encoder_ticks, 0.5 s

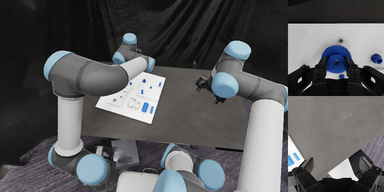R joints -205 -116 116 -89 -90 17, 330 -253 307, -2 1 -100, -66 -75 1, 85. L joints -201 -57 91 -124 -90 -5, 660 145 68, 0 1 -100, -27 -96 -1, 31. Camera -87 49 963, 52 0 -85, 4 -100 3
-282,732,3368,1036,1026,2238,85,-233,1396,3087,638,1026,1988,31

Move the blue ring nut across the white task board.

-282,732,3368,1036,1026,2238,85,-233,1402,3093,628,1025,1989,0
